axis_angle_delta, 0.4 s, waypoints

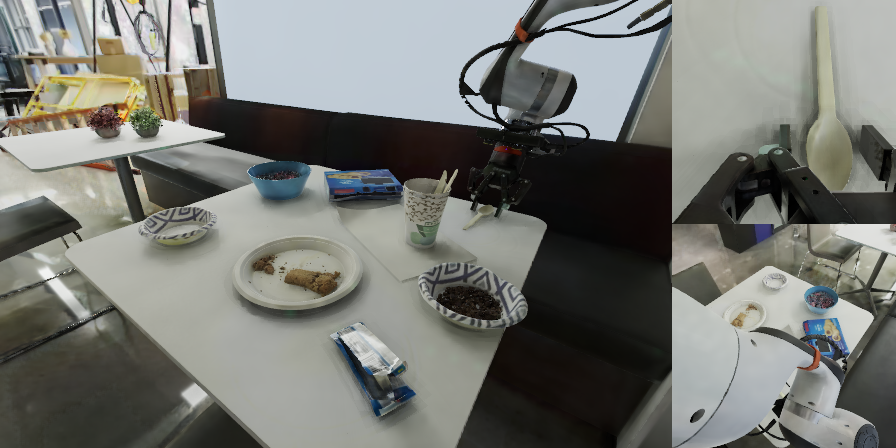R 434 -335 11, 6 51 -86, 99 -11 0, 55. Camera 268 471 345, 55 -70 -45, -79 -62 0

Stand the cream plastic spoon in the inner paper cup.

position: -0.1 0.0 0.0; gripper: 0.0
